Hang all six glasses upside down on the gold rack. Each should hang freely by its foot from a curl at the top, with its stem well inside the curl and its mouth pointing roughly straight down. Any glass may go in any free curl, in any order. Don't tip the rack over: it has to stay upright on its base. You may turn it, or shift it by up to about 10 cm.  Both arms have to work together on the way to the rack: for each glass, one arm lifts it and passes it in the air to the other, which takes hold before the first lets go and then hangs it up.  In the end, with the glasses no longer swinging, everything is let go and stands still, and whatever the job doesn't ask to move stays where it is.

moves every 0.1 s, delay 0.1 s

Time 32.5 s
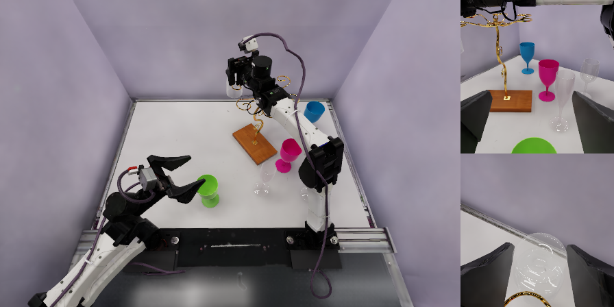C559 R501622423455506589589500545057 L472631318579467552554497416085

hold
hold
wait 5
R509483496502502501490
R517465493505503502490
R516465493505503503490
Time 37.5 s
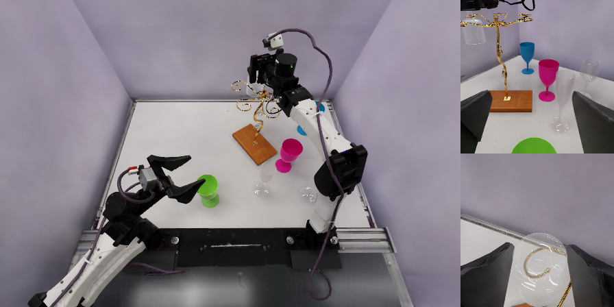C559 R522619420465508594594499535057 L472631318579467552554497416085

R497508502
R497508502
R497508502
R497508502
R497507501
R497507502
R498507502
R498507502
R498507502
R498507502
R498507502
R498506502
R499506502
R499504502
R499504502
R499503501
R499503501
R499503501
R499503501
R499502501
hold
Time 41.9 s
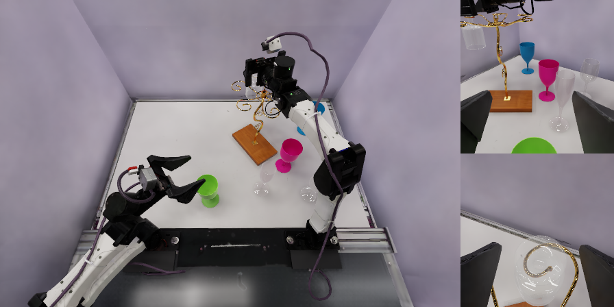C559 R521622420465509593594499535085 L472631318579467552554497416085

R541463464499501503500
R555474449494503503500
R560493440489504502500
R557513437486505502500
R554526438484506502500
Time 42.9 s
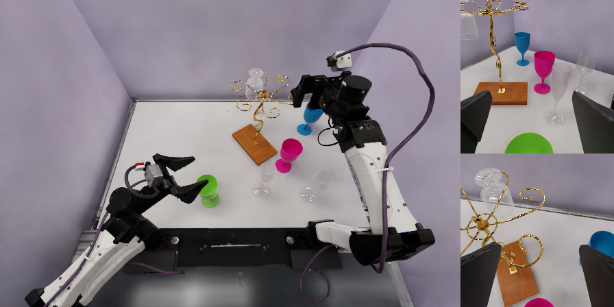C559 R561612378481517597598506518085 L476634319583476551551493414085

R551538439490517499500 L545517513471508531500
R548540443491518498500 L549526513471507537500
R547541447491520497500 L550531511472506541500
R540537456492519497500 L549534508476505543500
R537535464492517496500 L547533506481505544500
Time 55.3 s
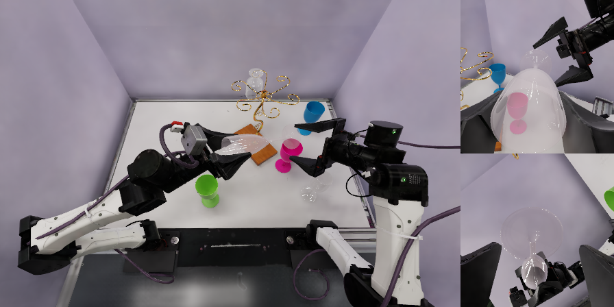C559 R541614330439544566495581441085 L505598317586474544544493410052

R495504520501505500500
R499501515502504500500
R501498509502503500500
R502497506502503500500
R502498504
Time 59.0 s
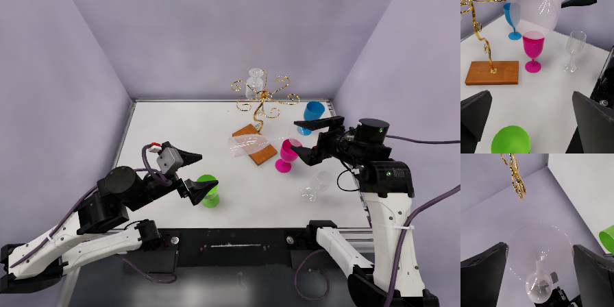C559 R547622342456546577503587450069 L482622312585508553553495415085

R548510544528510454490 L468587501474496544500
R554506552528513453490 L467580498473496541500
R559502558527516452490 L467570496474496537500
R561489568528520454490 L472553493477497530500
R563479575529522456490 L475541493480498525500
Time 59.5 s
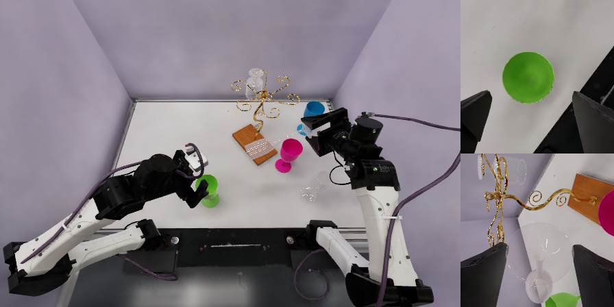C559 R562630356486539591544585470069 L472652315561562548562500421085

R553465575530518455490 L481526493485499518500
R542454569530512453490 L485517495488499513500
R525446551526503451490 L490507495492500507500
R512439537523496450490 L493499496495500503500
R500438522517490451490 L496496497
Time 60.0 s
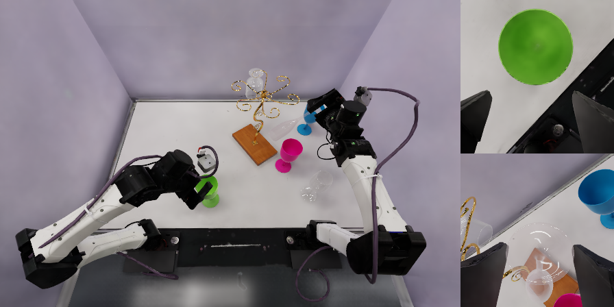C559 R576632382511523597580556478069 L467664314544581538564501423085

R494440514514487453490 L497495497
R492452506509487459490 L497495498
R490465502506487465490 L498496498
R491476499503490474490 L498496498
R493483498501492481490 L499499498
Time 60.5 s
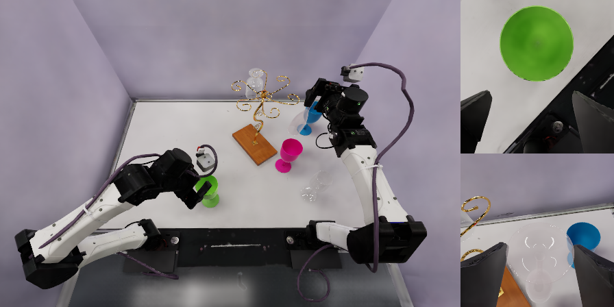C559 R574621387503512599599514496069 L467663314544582537564500423085

R496484498502495488490 L499500498
R498482498503497492490
R499481499504498495490
R499479499505499497490
R499478500506499498490
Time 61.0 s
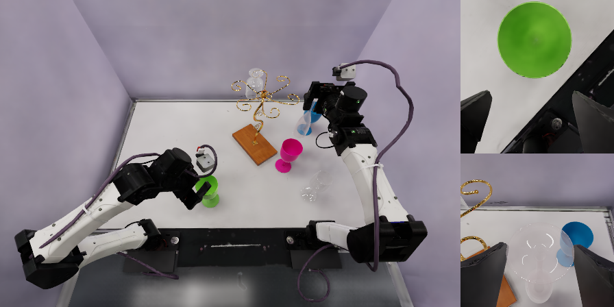C559 R573623386498516599600503501069 L466663313544583535563500423085

R499478500506500498490
R499479500506500498490
R499485500504500499490
R500492500
R501496500
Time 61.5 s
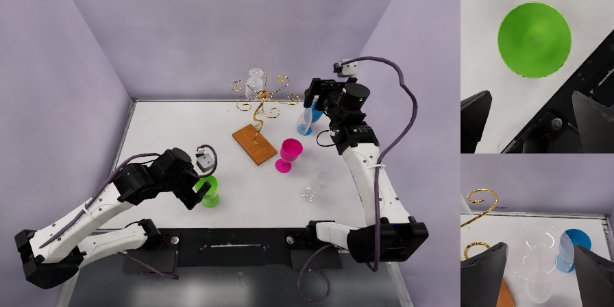C559 R572618386498513599600501502069 L466663313544583535563500423085

R501498500
R501498500
R501498500
R501498500
R501498500
R501498500
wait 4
R496497507501499500490
R491495513502498500490
R492495513
R493499510
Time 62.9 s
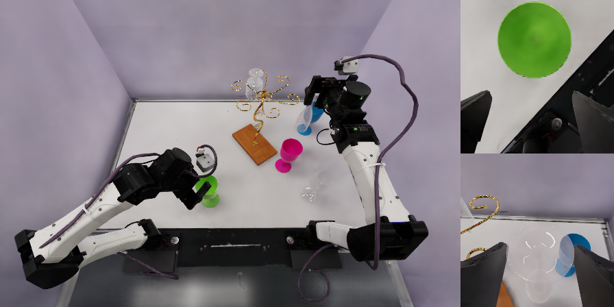C559 R571616388497510599600501503069 L466663313544583535563500423085

R497503505
R499502503
R499502502
R499502502
R496503509
R494504516498499500490
R489505534498499500490
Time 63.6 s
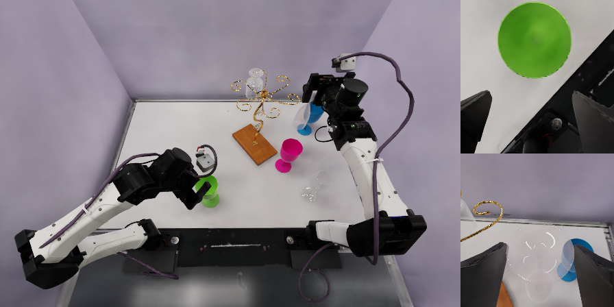C559 R570616391496510599600501504069 L466663313544583535563500423085

R485506548497498499490
R478509556496497499490
R473513558495496498490
R467511551496495498490
R463508546497493498490
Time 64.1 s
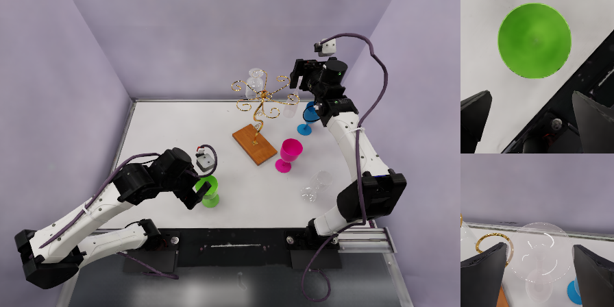C559 R560618414489513599599500511069 L466663314544583535563500423085

R460507536497492498490
R459507530497492498490
R463499509499492498490 L508507503
R467489491501493499490 L515514507500501500500
R477492474500494499490 L514514506
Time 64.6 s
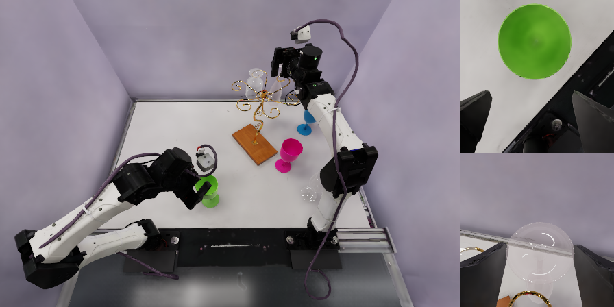C559 R545618426481511598598499519069 L467662314544582536563500423085

R485493464500494499490 L509513503
R493494458500496500490 L503512498
R498493456 L500512496
R500491460501499502490 L499512495
R501495464 L498513495498500502500
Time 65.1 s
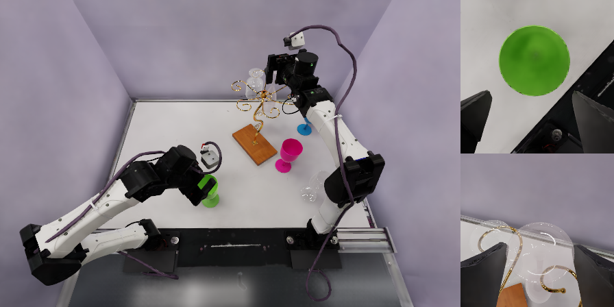C559 R539617415475512596597499525069 L471663317546581537563500422085

R513500471500503502490 L500517498498500502500
R525503477499506502490 L503518503
R530505482498507502490 L509520509
R530505486498507502490 L513523514
R531503492498508502490 L515526516
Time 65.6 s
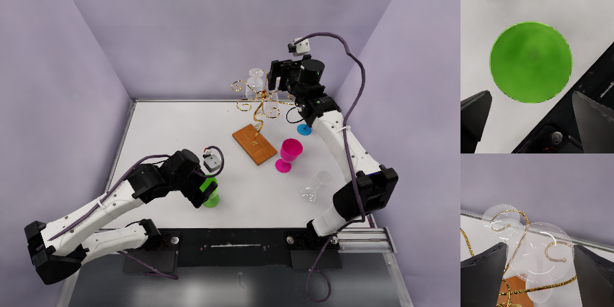C559 R541616407476511596597499525069 L471670317544583535563499422085

R529502496497508502490 L514525517
R524508501496506502490 L513518515
R521513504495505501490 L511513513
R520512506495504501490 L508506509
R518512508495503501490 L506503504
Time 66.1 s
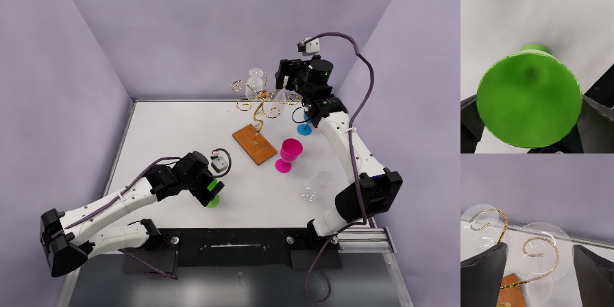C559 R548616407481511598598500519069 L476678320544583535563499422085

R515511511495503501490 L503501502
R512510513495502501490 L501501501
R501509512495501501490 L499502501500499501479
R492510511496499501490 L499502501500499501479
R488511508496499500490 L499502501500499501483
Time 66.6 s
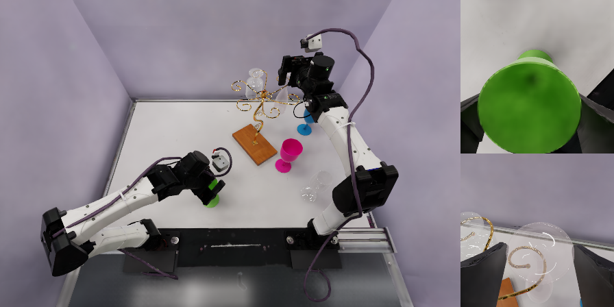C559 R551616412484511598599500516069 L477678321545582536563499422082

R486511505496498499490 L499502501500499501483
R486501496499497499490 L499502500500500501483
R487492487502495499490 L499502500
R493493491501497499490 L499502500
R497495497501499500490 L499502500
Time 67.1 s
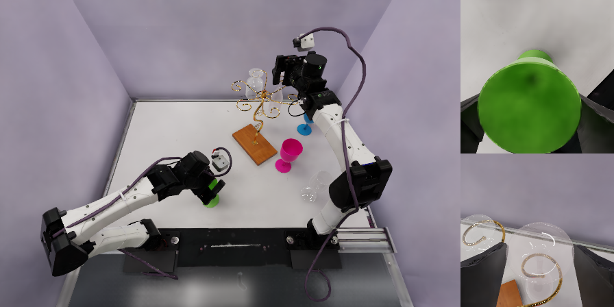C559 R546617414480512597598500520069 L477678321545582536563499423082

R500495497 L499502500
R500495497 L499502500
R500495497 L499502500
R500495497 L499502500
R500495497 L499502500
R499495497 L499502500
R500495497 L499502500
R500496497 L499502500
R500496497 L499502500
R500496497 L499502500
R500496497 L499502500
R500496498 L499502500
R500496498 L499502500
R501498498 L499502500
R500499499 L499502500
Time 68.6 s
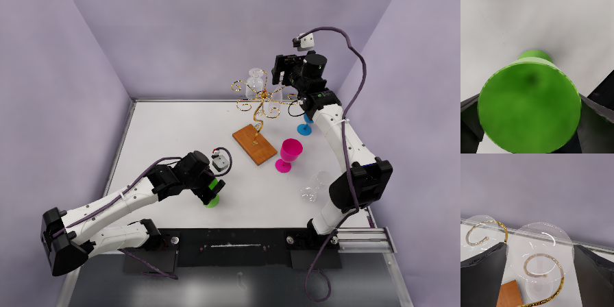C559 R546616414480511597598500520069 L477678321545582536563499423082

L499502500
L499502500
R500502501 L499502500
R500502501 L499502500
R500502501 L499502500
R500502501 L499502500
R500502501 L499502500
R500502501 L499502500
R500502501 L499502500
R500502501 L499502499
R500512501497500500490 L500493499
R500521500495500499490 L501484499501501500490
R500527500494500499490 L507468500505502494490
R500533500492500498490 L513453500510503488490
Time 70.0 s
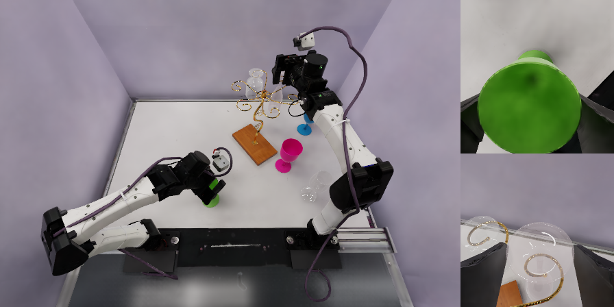C559 R546616413480511597598500520069 L477678321545582536563500422082

R500531500493500498490 L526434502518506477490
R500525500494500499490 L538418503525508467490
R500521500495500499490 L549405506530509458490
R500520500495500499490 L554401506533509454490
R500520500495500499515 L554402504532508453490
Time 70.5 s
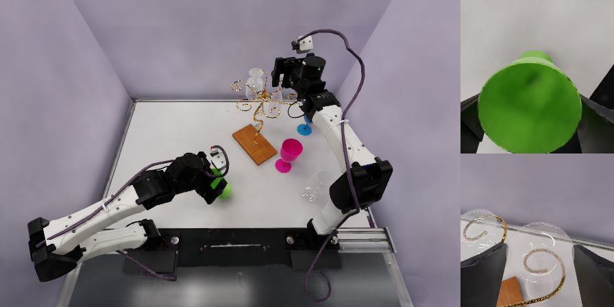C559 R546619413480513597598500520069 L488658321569555548556501417082

R500520500495500499515 L553400502531508452490
R500508500498500500515 L550395500529507451490
R501496499500500500500 L545389497528506450490
R504481493502500503500 L536396494524506454490
R507469486503499506500 L527406491520506458490
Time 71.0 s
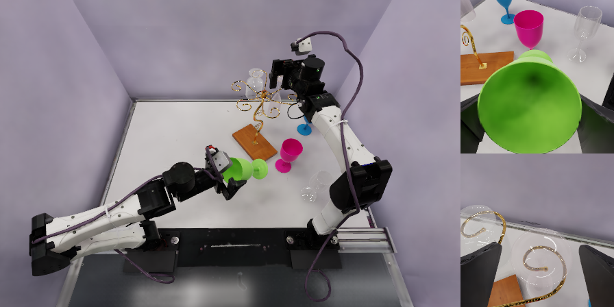C559 R546621413480515597598500520084 L506638321586509550550501413082

R512466465497497513500 L516420490516505465490
R515465445491495519500 L509431489512504470490
R520475426483495526500 L502445490509503478490
R521489414476495530500 L497458493507502484490
R514510409468495535500 L495467495505502489490
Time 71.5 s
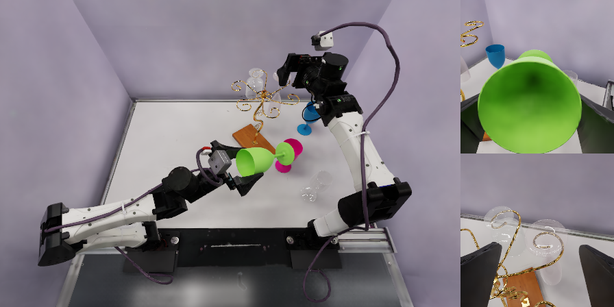C559 R550607398474512596596517524084 L514621319586478545546498411082

R509531409461495537500 L495473495504502491490
R504544412455498540500 L495477496503502493490
R501548414453501542500 L496478496503502494490
R498545415453504544500 L496481496503502494490
R496541415454507545500 L496483496503502495490
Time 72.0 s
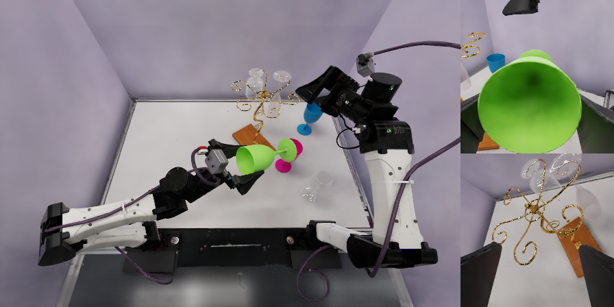C559 R555606364465526590578561513084 L514618319585473545546497411082

R491537418454509545500 L496485497502502496490
R487534423455510545500 L497488497502501497490
R482532434455508544500 L499492498
R481530444456507543500 L500494499
R480525458460504539500 L500497500
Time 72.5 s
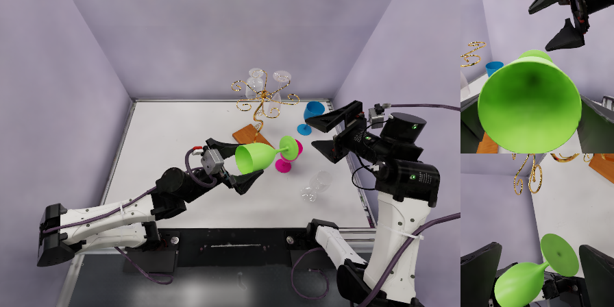C559 R553612335458540581540589477084 L513615318585469543545497411082

R481522468464502535500 L500497500
R483517478470501529500 L500498500
R486512483475500524500 L500498501
R491508489481500517500
R495507493485500512500
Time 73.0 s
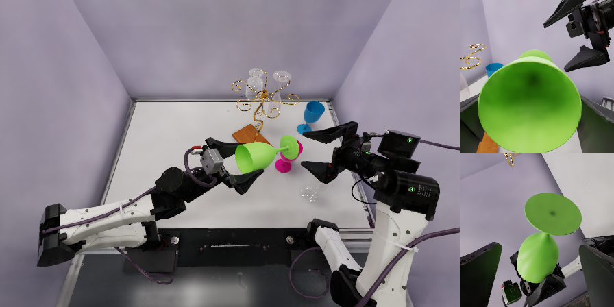C559 R548616325446545571510587452084 L513614317584468543544497410082

R497508496488500508500 L501502500
R498508498489500507500 L501502500
R499508498490500506500 L501502500
R499508498491500505500 L501502501
R499508499491500504500 L501502501
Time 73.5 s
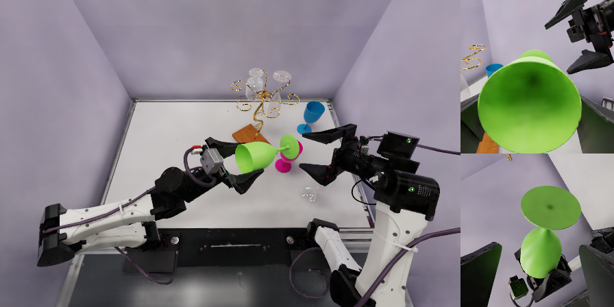C559 R547616324443546569506585448084 L513614317584467543544497410082

R500507500493500503500 L501502501
R500505501495500502500 L501502501
R500502500 L501503500
L501503501
L501503501
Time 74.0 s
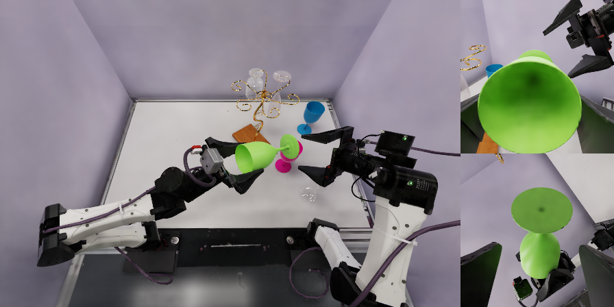C559 R547618324442549565503581441084 L513613317584467543544497410082

L500503501
L501503500
L501503500
L500503501
L500502501
L500502501
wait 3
R499504503501499501500
R497509506500498501500
R497509506
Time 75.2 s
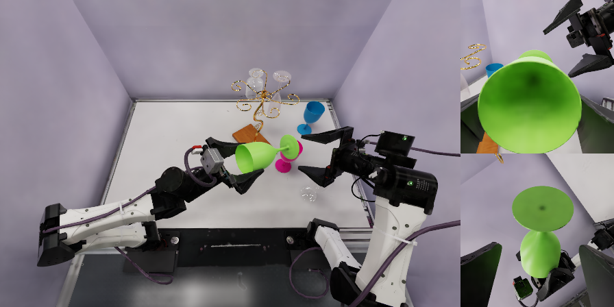C559 R547619324441549565502581441084 L513614318584468543544497410082

R498506505
R498501503
R498501502
R498501502
R498502501
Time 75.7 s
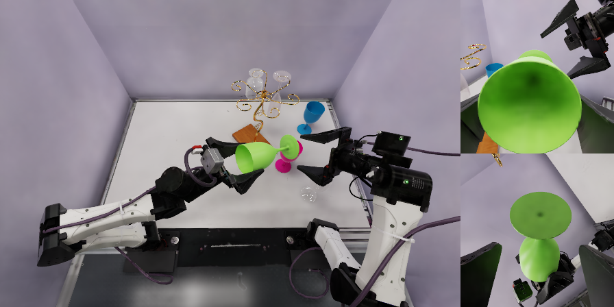C559 R547620325441548565502581441084 L513614318584468543544497410082

R497506505
R496509509500501500500
R492511514
R490511519
R491511523500504499500
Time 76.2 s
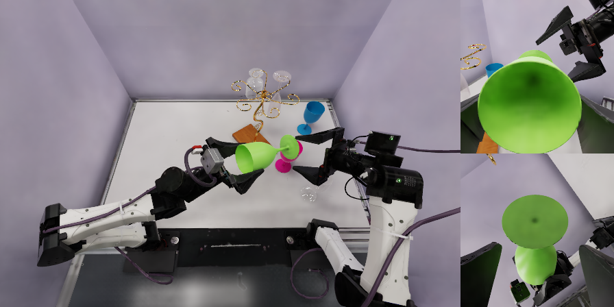C559 R543623326438548562503580440084 L513614318584468543544497410082

R493512528500505499500
R496510526500506498500
R497509524501506498500
R499504516501505498500
R501500510502504499500
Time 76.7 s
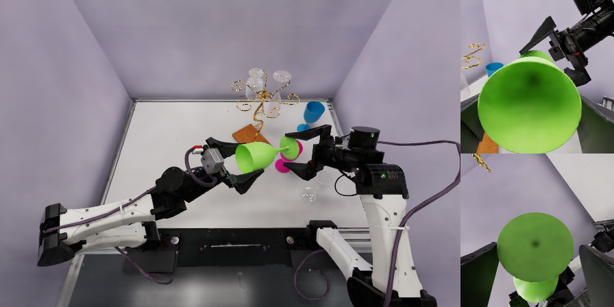C559 R539627332437549561503579439084 L513614318584468543545497411082

R503497506502504499500
R503498505502503499500
R503499504502503499477
R503500504502502499477
R503500504501502498483
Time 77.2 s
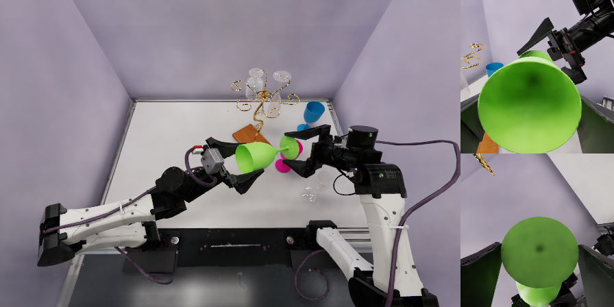C559 R539627333438548562502580440077 L513614318584468543545497411082

R503501504501502498487
R503500503501502498487
R502500503501502499487
R502500503
R502500502
R502500502
R502500502
R502500503
R502500502
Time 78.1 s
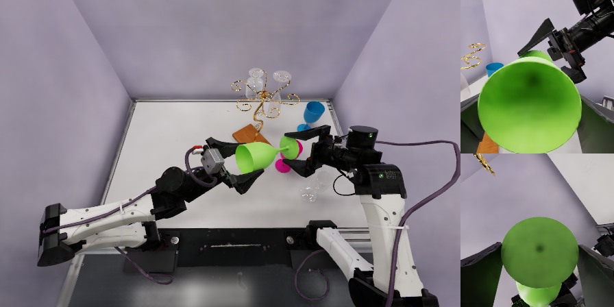C559 R539627333438548563502580440075 L513614318585468543545497411082

R501500502
R501500502
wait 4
L500500500500500500514
hold
hold
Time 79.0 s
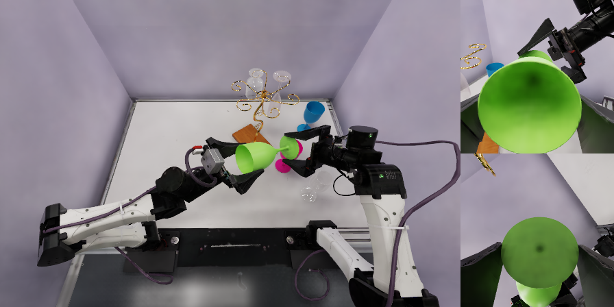C559 R539627333439548563502581441075 L513614318584468543545498411083

hold
R499502498
R499502498
R499502498 L496502497
R499502498 L492504494
R499502498 L481508489
R499501498 L471512485
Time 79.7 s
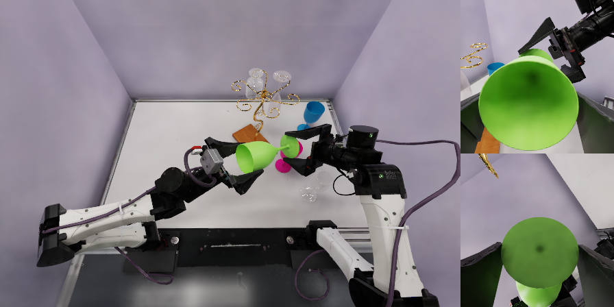C559 R539627334440547564502582442075 L512614318584468544545497411085

R499500497 L468514482
R498499497 L470516482
R501498500501499499490 L481519487498501504500
R505497503504500496490 L490523493497500507500
R512495511512501489490 L499523499497499508500
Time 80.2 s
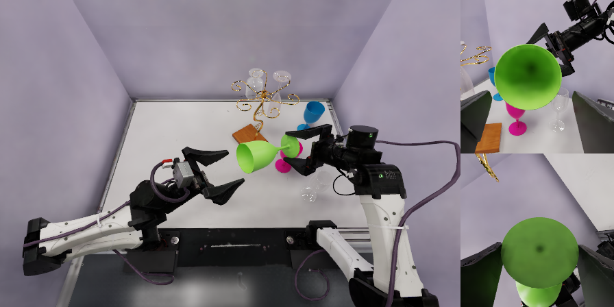C559 R540627335442548565501581442075 L498613310582461541543497410085

R517492518519502481490 L502522501497499508500
R522487525528500472490 L504521502497499507500
R525482530534499466490 L504520502497499507500
R527477533538497461490 L504518502497499507500
R528474534539496457490 L504517502498499506500
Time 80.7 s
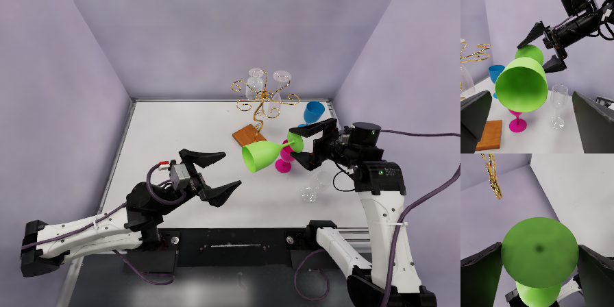C559 R547629342456548576524588459075 L498615310583462541543497410085

R528472534538495454490 L503515502498499505500
R528470535538495453490 L502510501499499504500
R528468537537495452490 L501505501
R529466537536496451490
R530463539535498450490 L500498500
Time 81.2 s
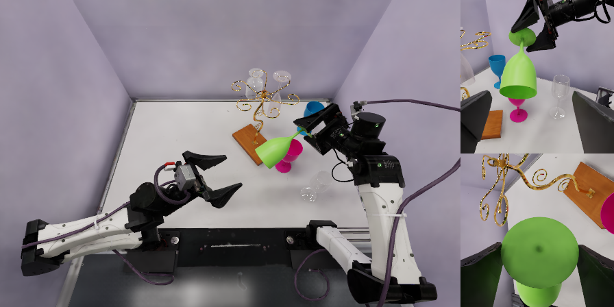C559 R555626352471539587563576487075 L499619310584468543544497410085

R531460541534500449490 L500497500
R532462541532502450490 L500496500
R531463540530503451490 L500496500
R527467534526503456490 L500496500
R523474530522504461490 L500496500
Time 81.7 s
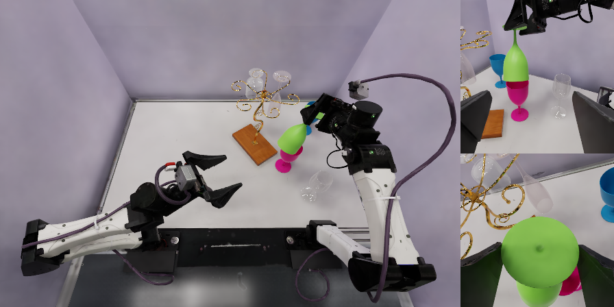C559 R567623367488526596594534502075 L499619311584468543545497411085

R517483522516503470490 L500496499
R512487517512503477490 L499496499
R507485510510501485490 L499496499
R503484506509501490490 L499496500
R500486504507500494490 L499496500
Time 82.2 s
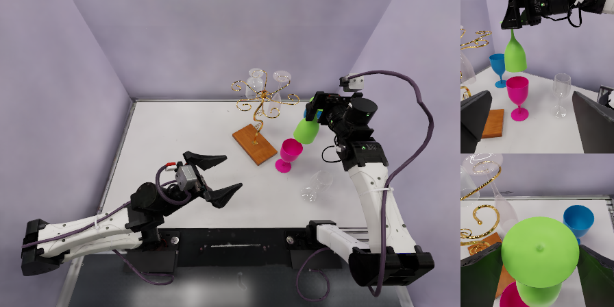C559 R572622373497518598600505502075 L499619311585468543545498411085

R499487503506500496490 L499496499
R498488502505499496490 L499496500
R498488502505499497490 L499496500
R498489501505499497490 L500497500
R498491501504499498490 L499497500
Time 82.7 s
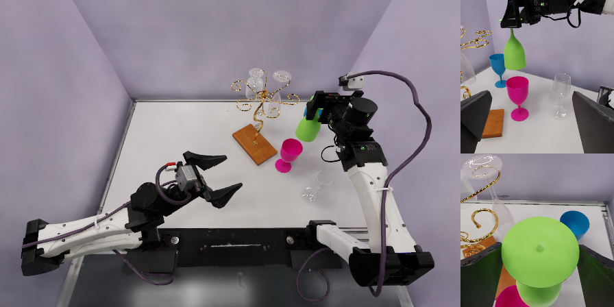C559 R573620374498515599600502502075 L499619311585468543545498411085

R499494500 L499496500
R500497500 L499497500
L500498500
L500498500
L500498500
